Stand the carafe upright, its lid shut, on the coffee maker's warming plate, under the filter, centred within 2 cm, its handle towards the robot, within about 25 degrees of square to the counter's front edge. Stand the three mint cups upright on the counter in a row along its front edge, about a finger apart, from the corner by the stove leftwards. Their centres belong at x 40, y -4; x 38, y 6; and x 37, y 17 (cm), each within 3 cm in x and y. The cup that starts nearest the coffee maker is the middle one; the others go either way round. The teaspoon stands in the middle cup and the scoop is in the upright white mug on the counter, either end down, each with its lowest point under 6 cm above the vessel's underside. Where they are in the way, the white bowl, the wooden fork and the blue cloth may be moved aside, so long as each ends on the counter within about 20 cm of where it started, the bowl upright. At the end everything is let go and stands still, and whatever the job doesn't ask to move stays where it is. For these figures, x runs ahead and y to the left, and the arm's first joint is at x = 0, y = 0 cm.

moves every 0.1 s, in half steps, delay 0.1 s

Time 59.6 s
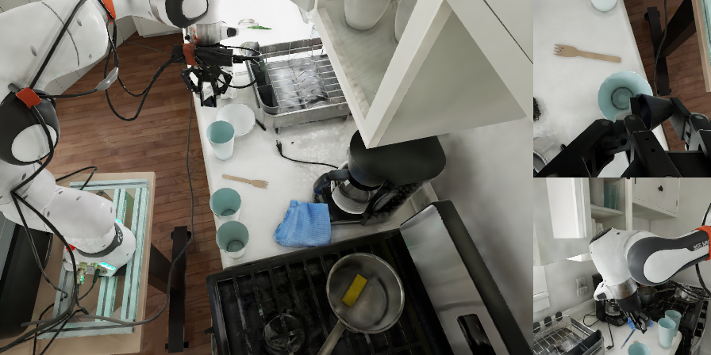C563 R463689404498592460400499503033e394608337

R479502609476462496490
R479504611478464495490
R479504611478464495490
R484506615477462493490
R489508618477460493490
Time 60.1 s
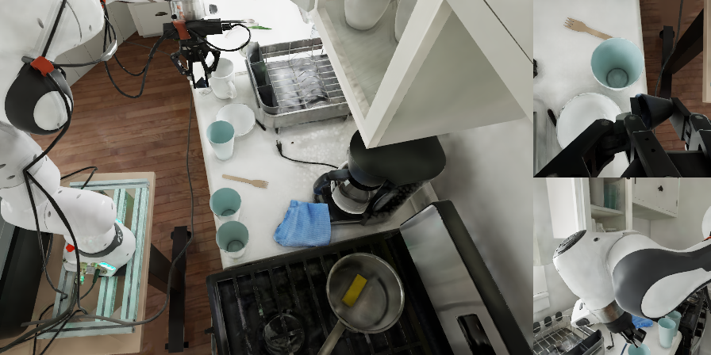C563 R456688420509587452402500480033e393612350

R494512612479464493490
R506516613478462492490
R520518615478462492490
R524518604480466491490
R535524605480466491490
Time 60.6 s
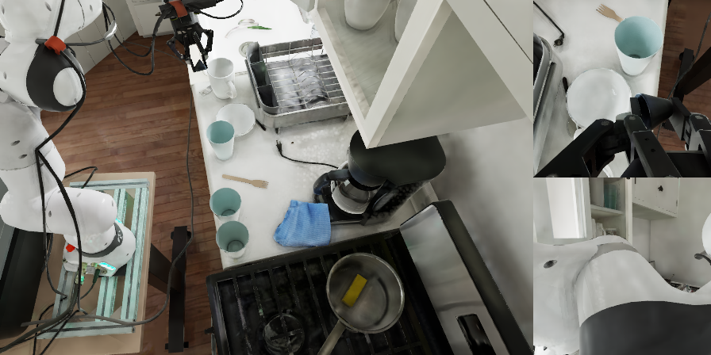C563 R455688436525581447409501458033e392618364

R544526603480464491490e516578597
R548528600481464492490e517578592
R537526578486476496490
R536528568489480496490
R537526560490482497490
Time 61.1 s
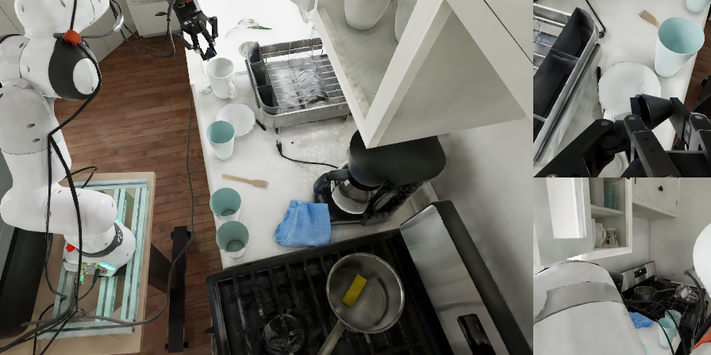C563 R461689450540574446419501441033e392627376

R536526558492482496490
R532528556493484498490
R528532554493486498490
R525532551496486498490
R523532548496488498490
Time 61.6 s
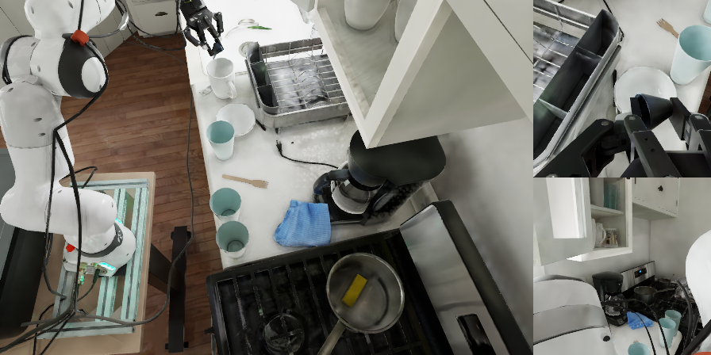C563 R466689454546571446424500436033e393631380

R522532547497488500490
R522532547497488500490
R522532547499488498490
R519532543499490498490
R515534539500490500490
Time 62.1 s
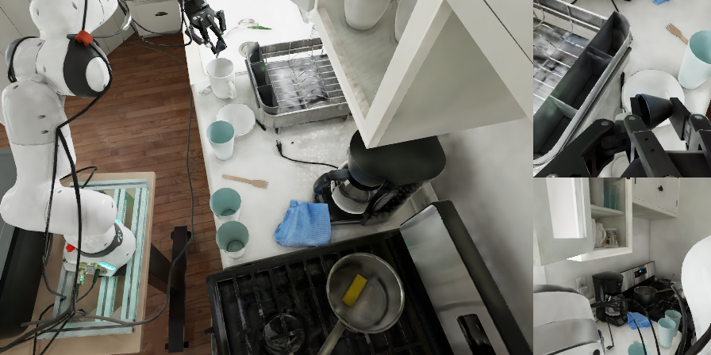C563 R468689457549569446426500433033e394633383

R511532537501492502490
R512532534501492502490
R511532533501494502490
R511532533501494502490
R510530528
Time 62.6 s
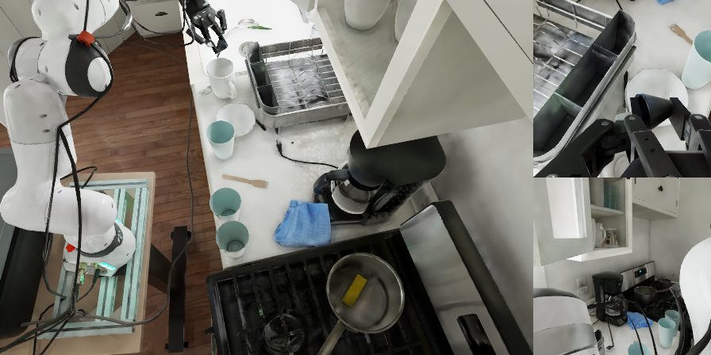C563 R469690458550569447427500431033e394634384

R506520521
R504510512
R499500506
R498494501
R498492497
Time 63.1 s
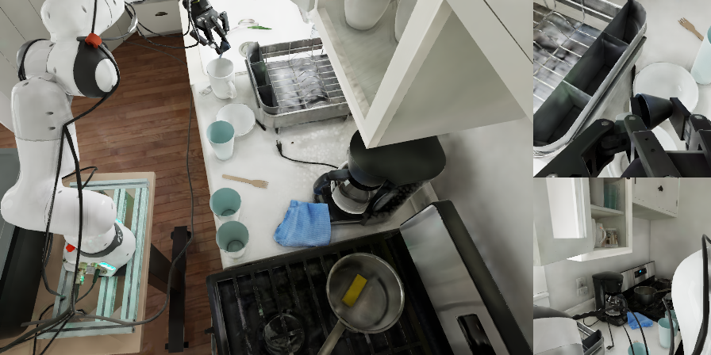C563 R470694462550569448429500430033e395638386

R496494495
R497498492
R497500492
R497500492
R497500492
R497500492
R497500492
R497500492
R497500492
R497500492
R497498492
R496498495
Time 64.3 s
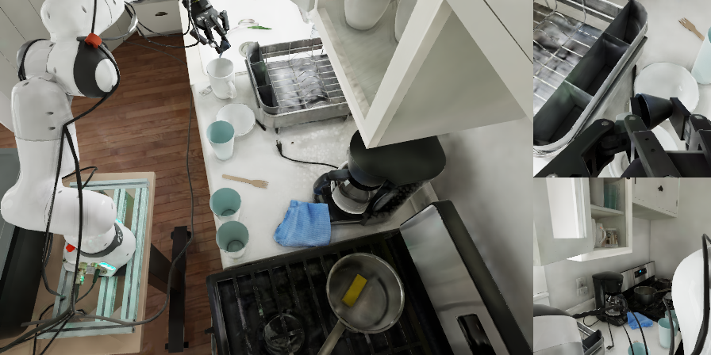C563 R470694462551569448429500430032e395638386

R498496497
R496498498
hold
hold
hold
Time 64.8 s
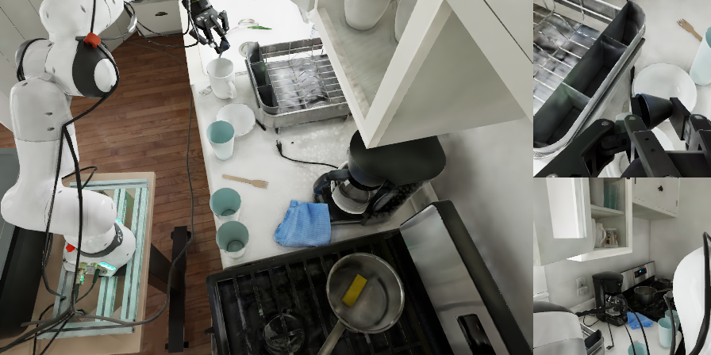C563 R470693461550569448429499430032e395637386

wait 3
R498530504
R495560507
R495564509
R497580515
R499588521
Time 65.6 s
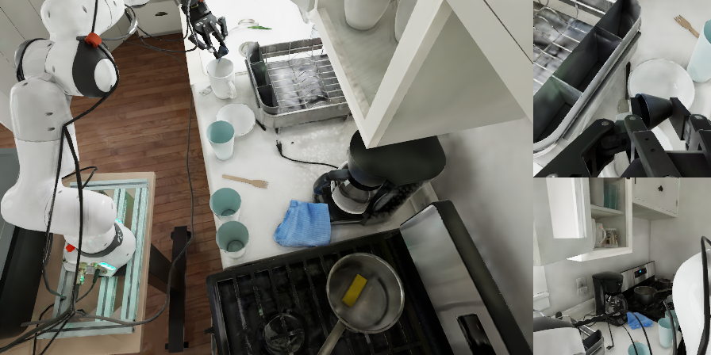C563 R468699460550568446428498431032e395637386

R500594523
R500590523
R502580522
R503558520
R503548520507500499490
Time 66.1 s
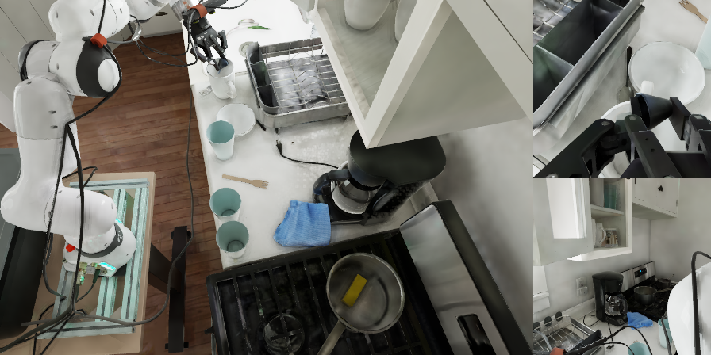C563 R467712461550568446428498430032e395640388

R503542520507500499490
R503540520506500501490
R503540520
R503540520
R505540522506500501490
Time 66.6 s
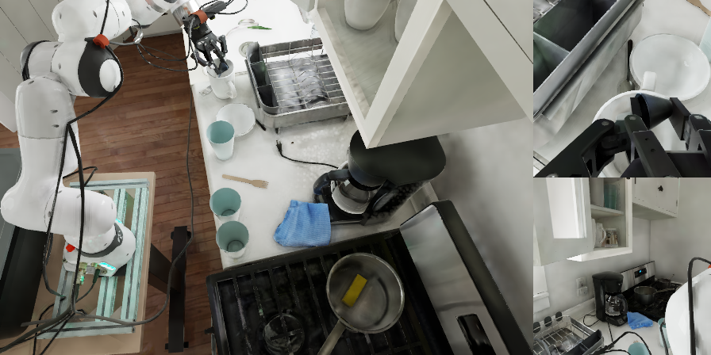C563 R467717461551567446428498430032e395641389

R505540522506500501490
R503538520507500502490
R503532520507500502490
R505526519508500501490
R504522518507500502490
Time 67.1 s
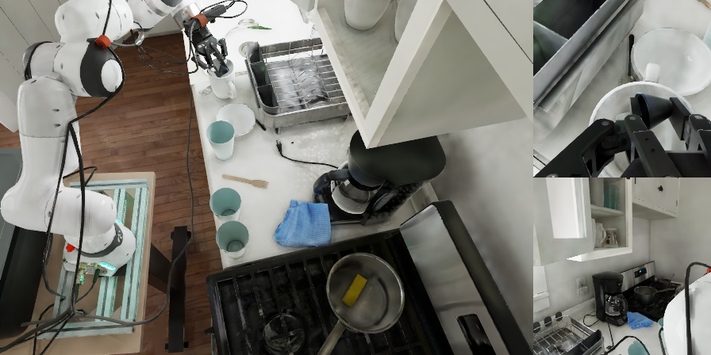C563 R466720462551567446429498430032e395642390

R504520518507500502490
R504520518506500501490
R505520516506500501490
R506518513
R505512509
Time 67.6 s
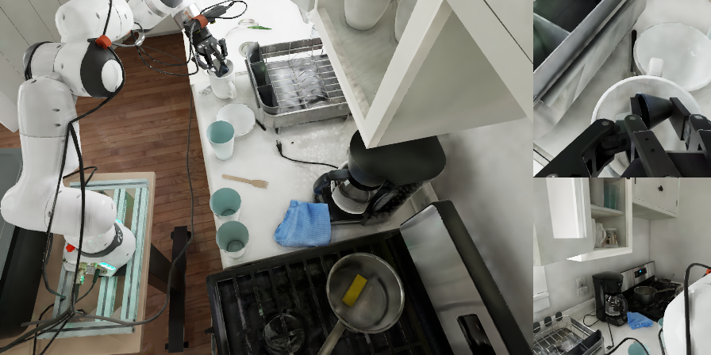C563 R466721463551568448429499430032e395643390

R505506506
R507500505
R504498505
R502496503
R501496504
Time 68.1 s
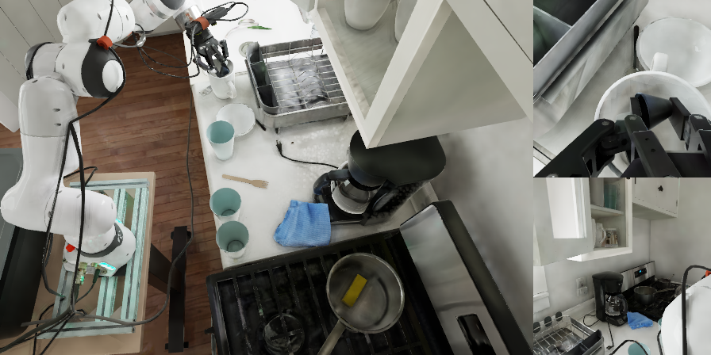C563 R467723464551569448429500430032e395643390

hold
hold
R498500501500500500514
R499500498498500501510
R498500497498500501510
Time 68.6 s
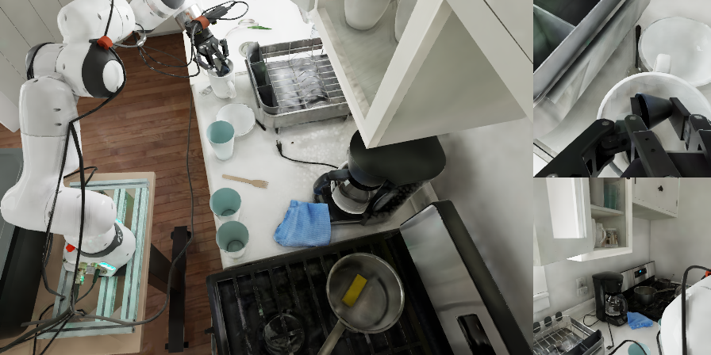C563 R467723464551569449429500430035e395644391

hold
R499498496
R499498496
R499498496
R499498496
R499498496
R499498496
R499498496
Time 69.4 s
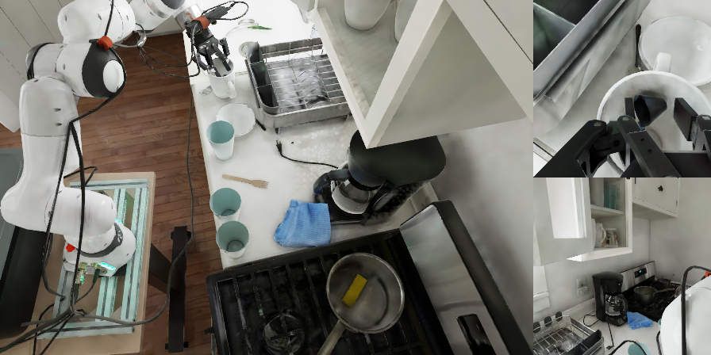C563 R467723465551569449429500430042e395644391

hold
hold
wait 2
R484458505504504502490
R469418509505506503490
R465418482515514509493
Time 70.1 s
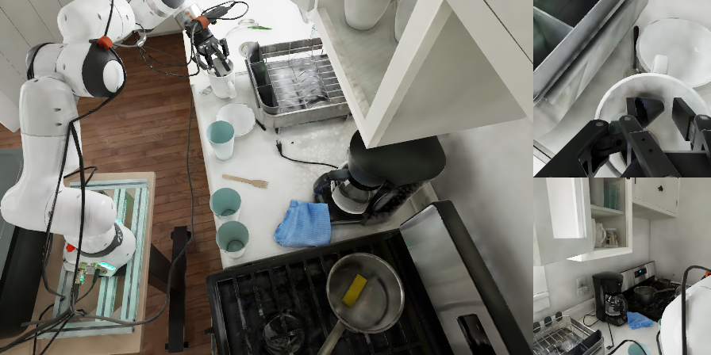C563 R467721464550569448428499431036e395643390

R464432452524520514500
R473458437524520514500
R480480411526524513500
R483500398530526512500
R483510404532524511500
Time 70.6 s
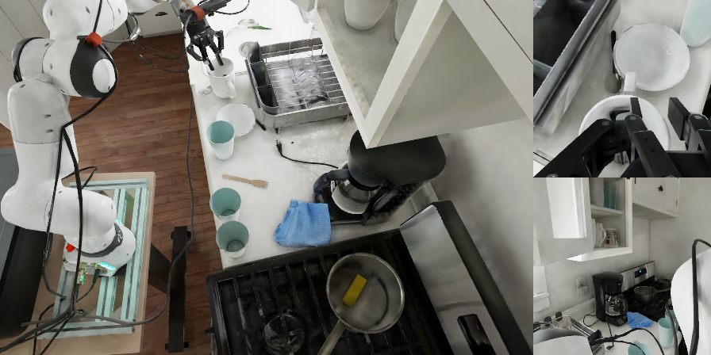C563 R463710458538578450421500439032e395634382

R480514398533524509500
R477512393536524510500
R474512400535522508500
R472512394536524507500
R473510392538524506500
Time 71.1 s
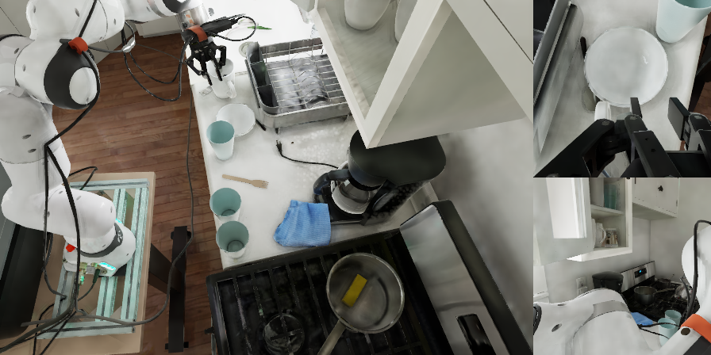C563 R462711443526587458412503452032e396620366

R472512400535522505500
R471512396538524506500
R471512396539524505500
R471510403538524503500
R470510398540524502500
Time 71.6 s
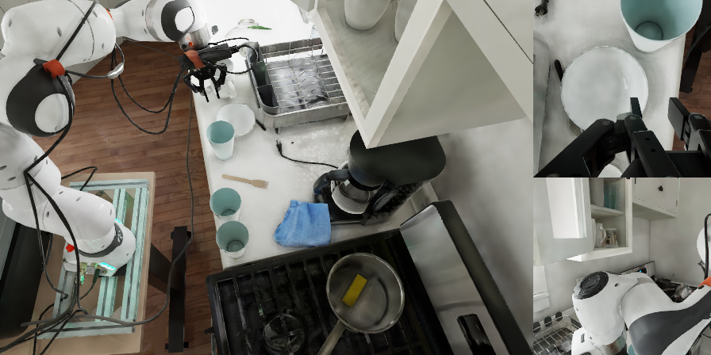C563 R461712426517594471406506467032e394611346

R468508402538524500500
R468510408538522500500
R469508432530516499500
R471508444529514498500
R474506454525512496500
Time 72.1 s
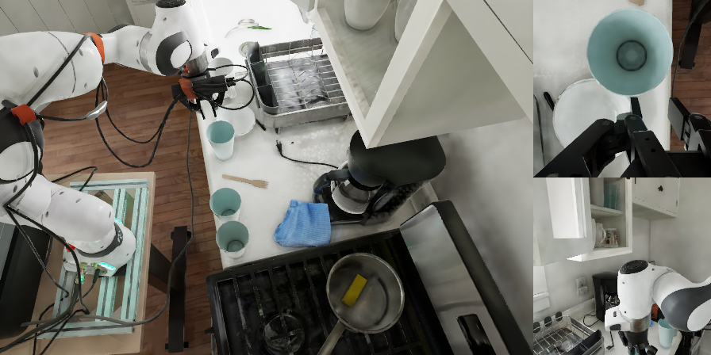C563 R459712410512598486402509480032e390607325

R479508458523512497500e462502420
R483508460520510497500e462504430
R485506466519508495500
R484504474516506495500
R483504478515506496500
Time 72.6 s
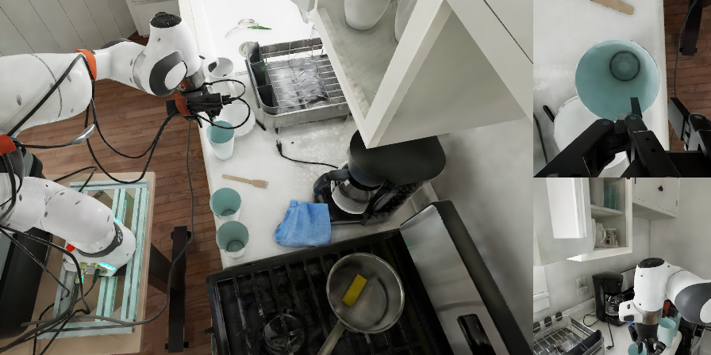C563 R458713403512599494401511487032e386607315

R484504480515506496500
R485504481515506496500
R488504484513506494500
R487504490512504496500
R488504494509504495500
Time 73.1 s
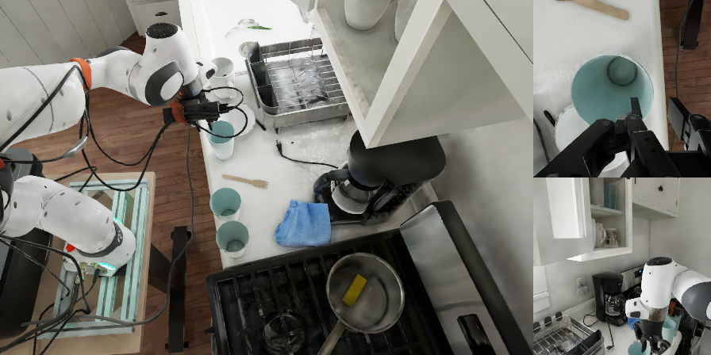C563 R457713400512599498401512490032e384607310

R490504497509502495500
R492504499508502497500
R493504501506502495500
R493504498505502496500
R496502498
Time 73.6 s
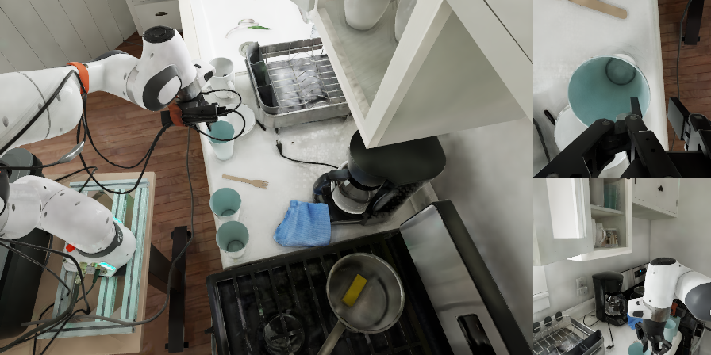C563 R456713400512599500401512492032e383608308

hold
hold
R504498499
R504500499
R504500499
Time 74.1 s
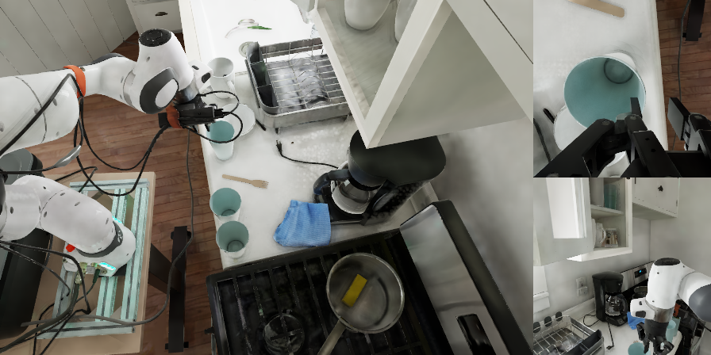C563 R455713399513599502401513493032e381608306

R504500499
hold
hold
hold
R504518502
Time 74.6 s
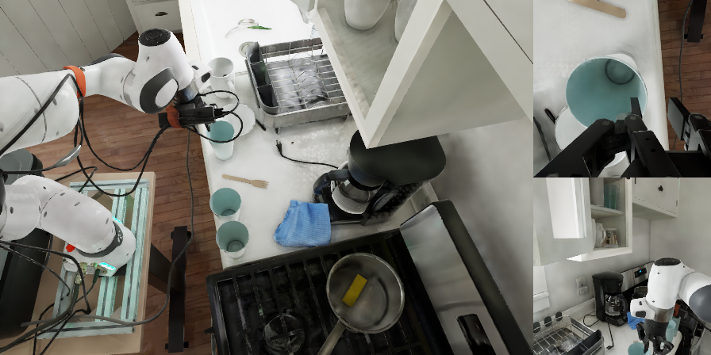C563 R456713399514599501401514492032e382608307

R505530503
R508540504
R508536504
R508534504
R508530504
R510530503
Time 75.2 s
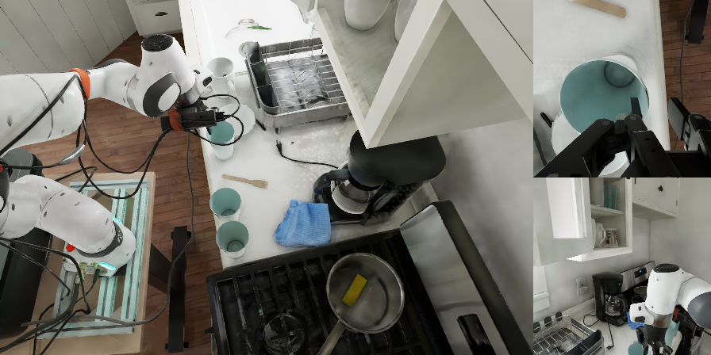C563 R456718399514599501401514492032e383607309

R508528501
R508528501
R508528501
R508524501
R507520499
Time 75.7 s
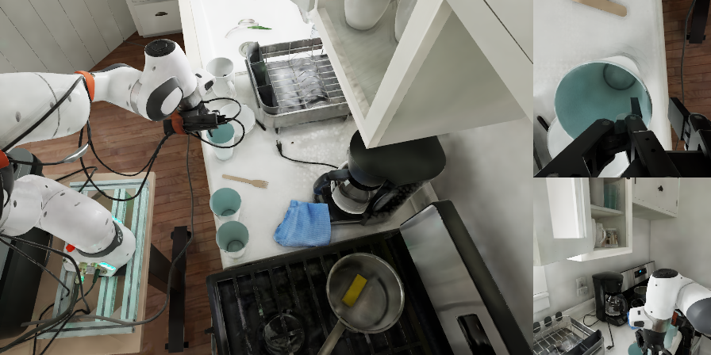C563 R457722400514599501401514492032e384607311

R507514499
R506510501
R506506501
R506506501
R504506499
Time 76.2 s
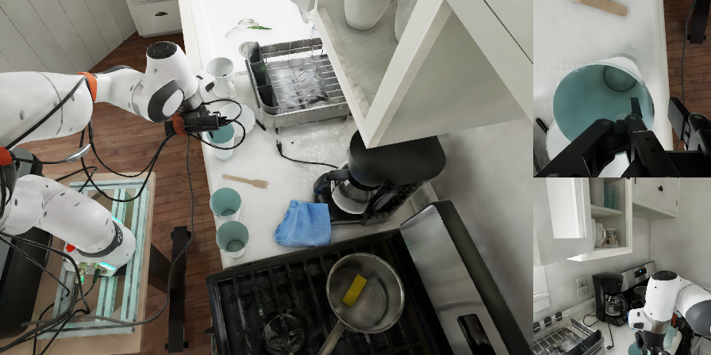C563 R457723400514599501401514492032e384607312

R503504500
hold
hold
R498500504
R498498504
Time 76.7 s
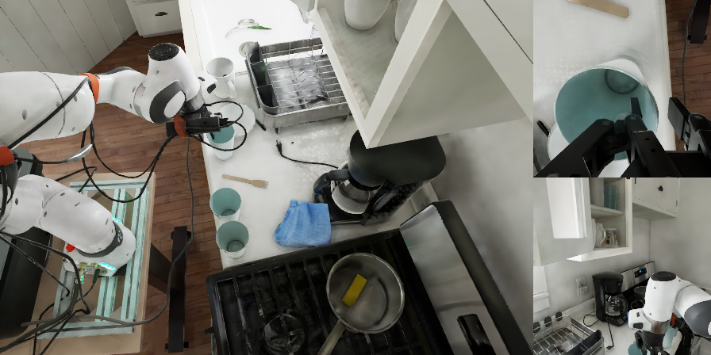C563 R458724399514599501401514493032e385607313

R497498502
hold
hold
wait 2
R500498500500500500468
R500498500500500500468
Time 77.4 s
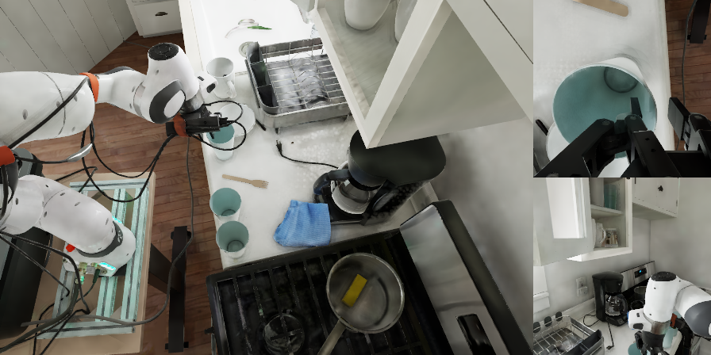C563 R458724400514599501401514492030e385607313

R500498500500500500471
R500498500500500500481
R500498500500500500491
hold
hold
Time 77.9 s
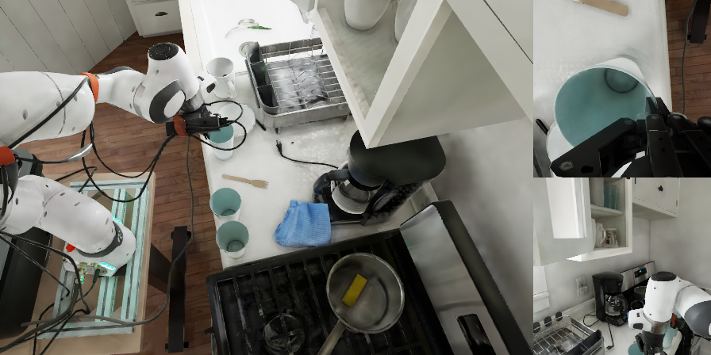C563 R458724400514599501401514492003e385607312

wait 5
R501470479500506500498
R503438459500514500498
R505436429500524500498
R507444405500530500498
R504462399500532500498
R501486392500532500498
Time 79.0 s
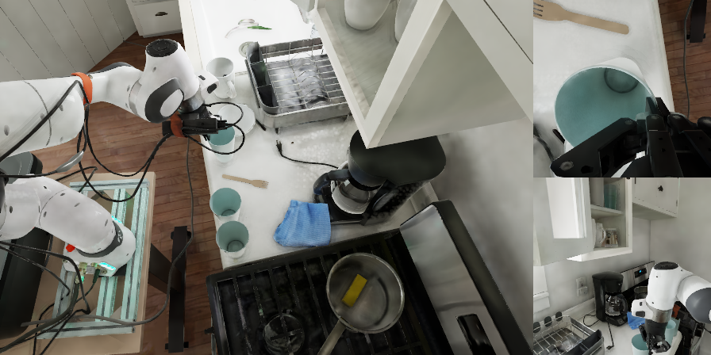C563 R459716393514599500401514502003e381608306

R495500394500532500498
R493508404499530498498
R492516417499526498498
R491520431499522498498
R492522442500518500498
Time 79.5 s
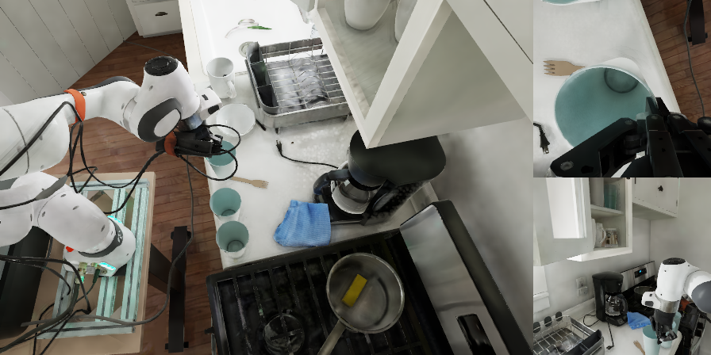C563 R461717376513599498403514520003e374611297

R493522452500516500498
R494522467500512500498
R495522478499508498498
R497522487
R500524490
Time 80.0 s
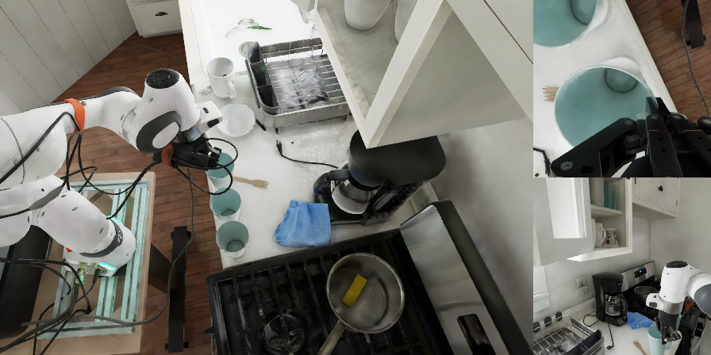C563 R459720371512599496404512525003e372612295

R504526492
R504526492
R507522492
R507516492
R508512494
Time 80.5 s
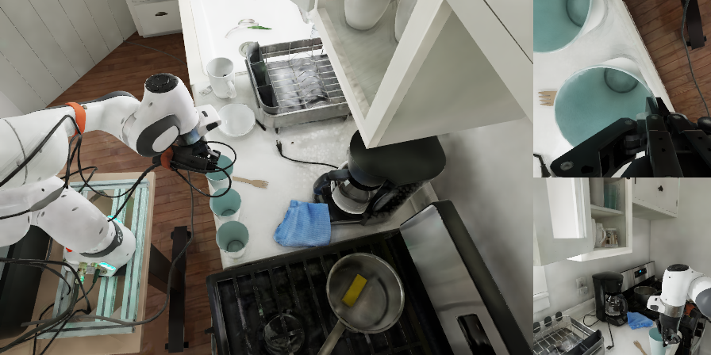C563 R459722371512599496404513525003e372611296

R506510495
R506510495
R506510495
R506510495
R505506496
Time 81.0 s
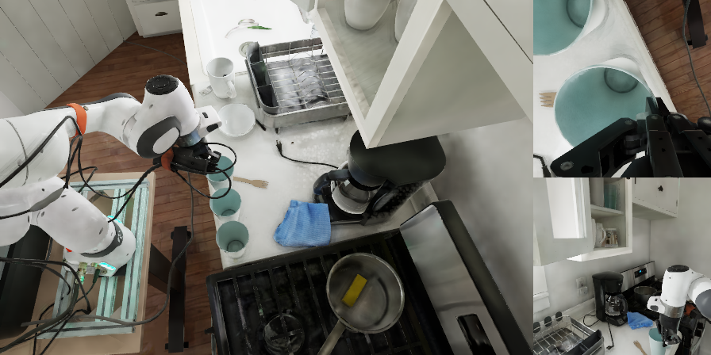C563 R459723370513599496404513526003e372611296

hold
hold
hold
hold
R498498501500500500530
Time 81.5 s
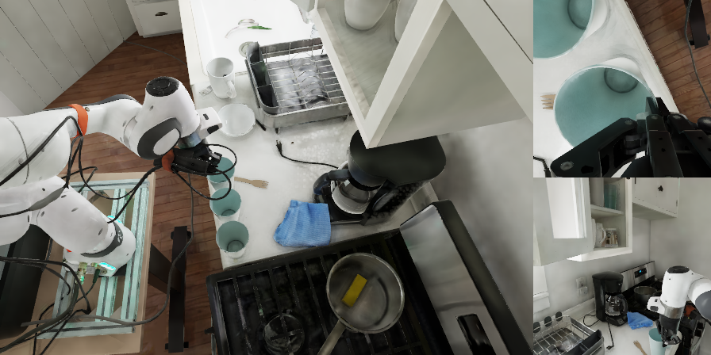C563 R460724370513599496405514526003e372611297

R500500500500500500530
R500500500500500500527
R500500500500500500518
R500500500500500500509
hold
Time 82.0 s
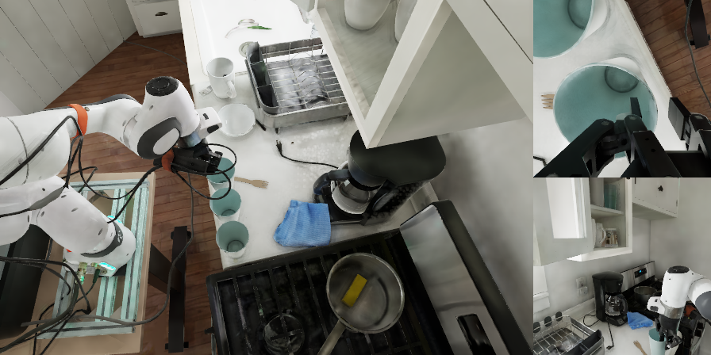C563 R460724370513599496405514526033e372611297

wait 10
R497460512503504500500
R497422525503508500500
R505418552505516503500
R509428572508524507500
R510450584507528509500
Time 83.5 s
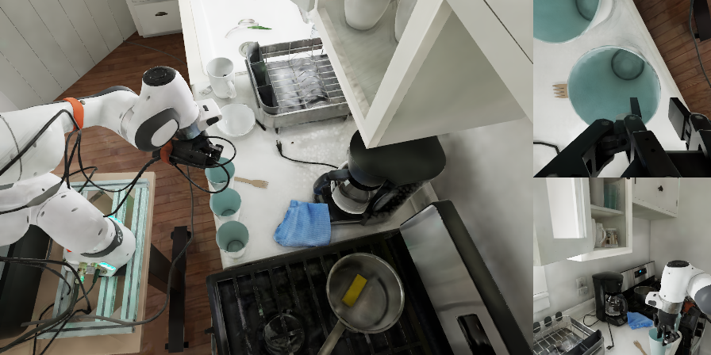C563 R462717374516599498406516531033e371611297

R515476593507530512500
R519496598506532513500
R523506599504532512500
R529516604506532511500
R533524609509534508500
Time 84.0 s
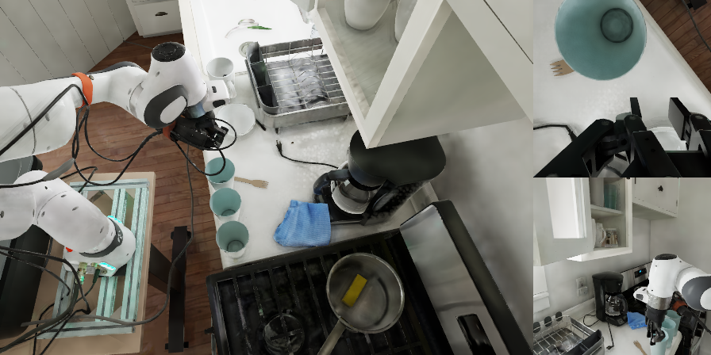C563 R466713389514599501415512551033e379608308

R531528606509532508500
R531536603511534507500
R530540602511534507500
R529542597509534505500
R529548597509534505500
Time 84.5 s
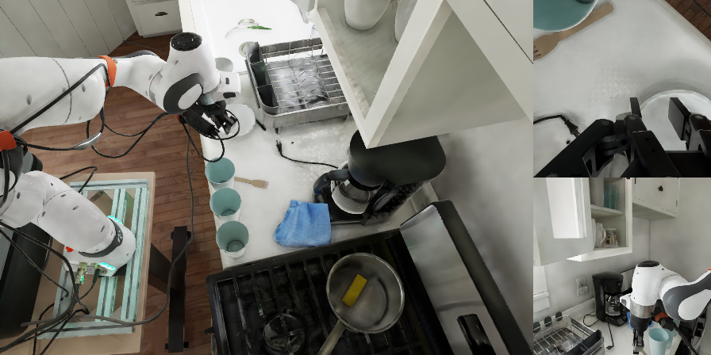C563 R472718404514599504425508566033e387606321

R527552596509532505500
R525552593509530505500
R519540572508524504500
R517532563507520502500
R514526556505518503500
